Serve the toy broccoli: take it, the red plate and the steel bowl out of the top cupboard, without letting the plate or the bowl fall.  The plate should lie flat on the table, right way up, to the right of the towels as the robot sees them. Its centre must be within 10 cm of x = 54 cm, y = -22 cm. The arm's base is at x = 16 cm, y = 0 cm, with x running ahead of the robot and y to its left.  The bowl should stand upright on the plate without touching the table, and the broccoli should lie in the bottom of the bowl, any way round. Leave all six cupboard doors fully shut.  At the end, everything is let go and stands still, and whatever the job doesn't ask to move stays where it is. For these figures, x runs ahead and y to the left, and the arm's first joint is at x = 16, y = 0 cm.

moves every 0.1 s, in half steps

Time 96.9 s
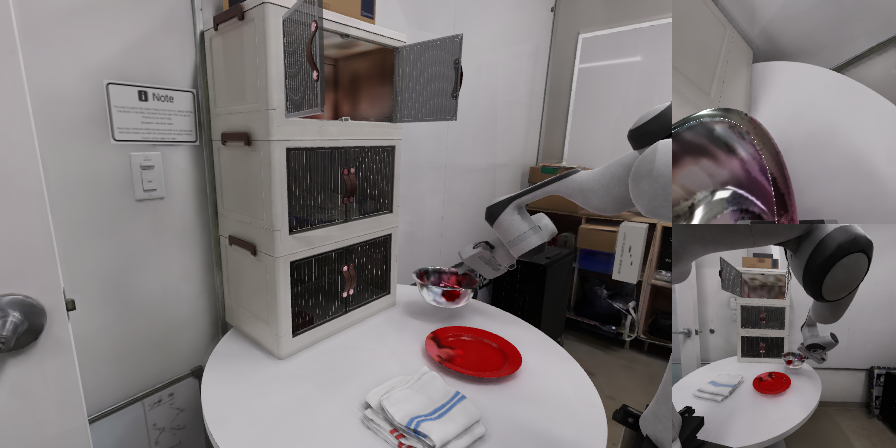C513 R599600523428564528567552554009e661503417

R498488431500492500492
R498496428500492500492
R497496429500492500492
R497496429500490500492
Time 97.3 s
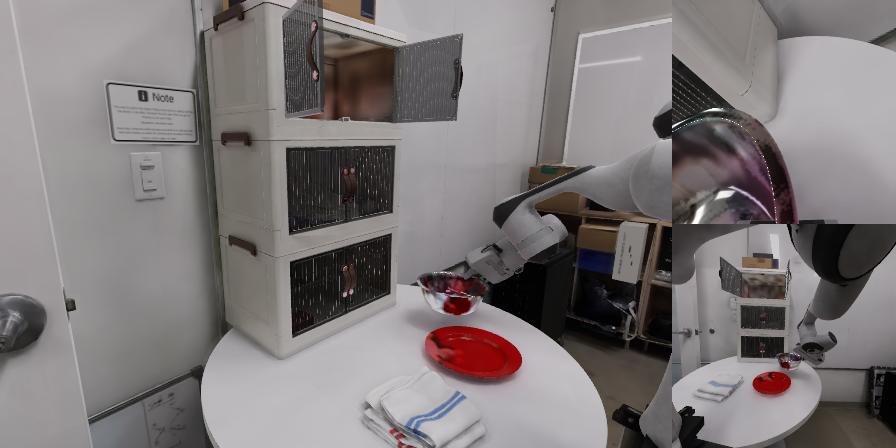C513 R598599509426564523563552558009e667498412

R498498425500492500492
R499496453
R499496456500496500492
R496498445500492500492
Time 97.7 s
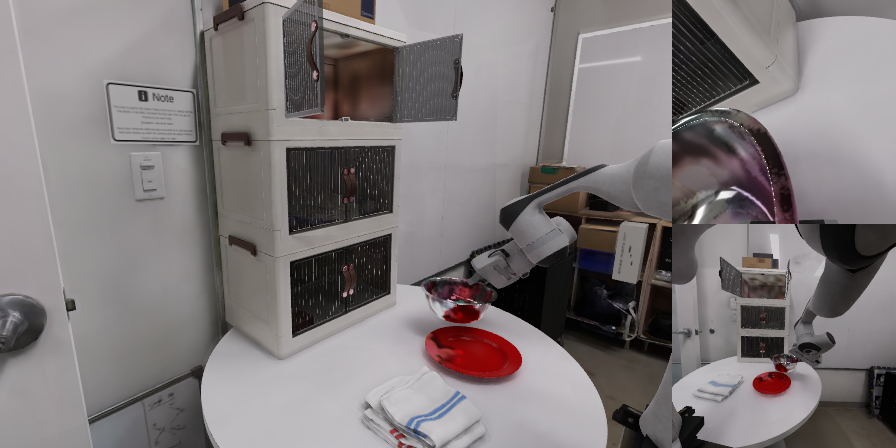C513 R597599499425564520560552560009e672495408

R495500422500490500492
R502498421500492500492
R501496425500492500492
R496498427500490500492
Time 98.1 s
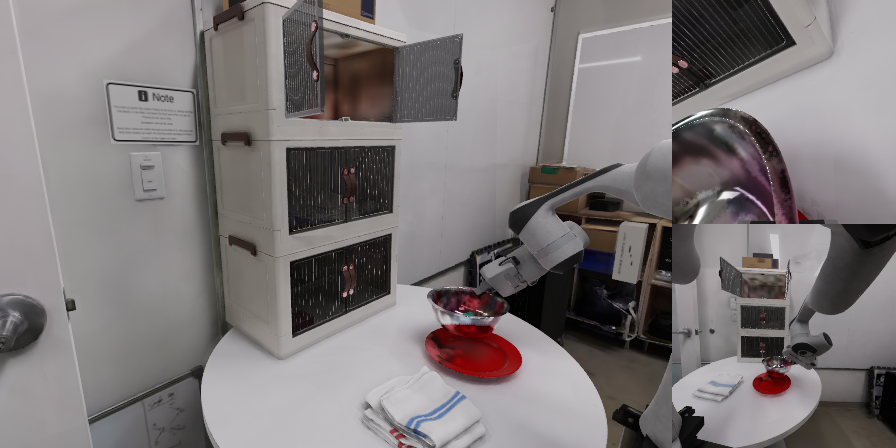C513 R597599483424564514556552564009e677491402

R496508439500492500492
R500516452
R503526473500498500492
R498532485
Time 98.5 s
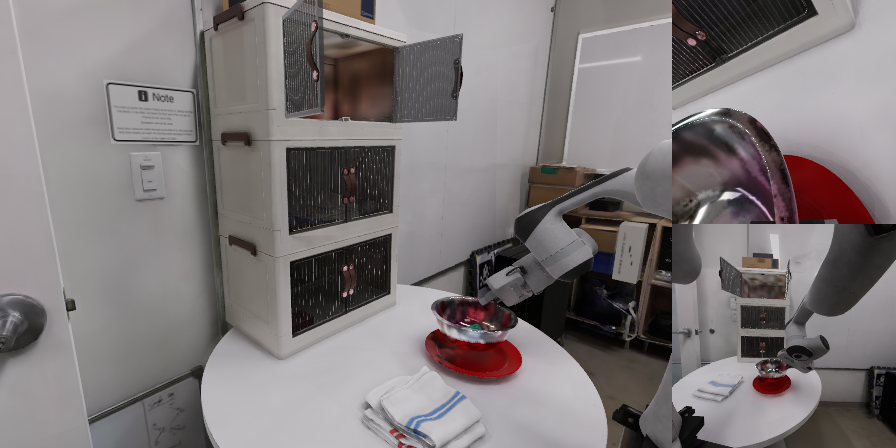C513 R596604474424563512554553566009e679492400

R500532497
R500530500
R500522503
R500514503
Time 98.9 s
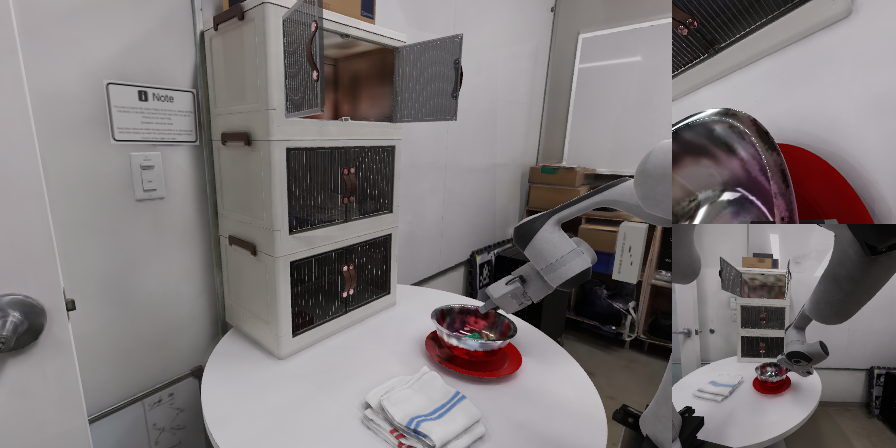C513 R596608474424563512554553566009e679496401

R499512501
R500512500
R500516500
R501518501
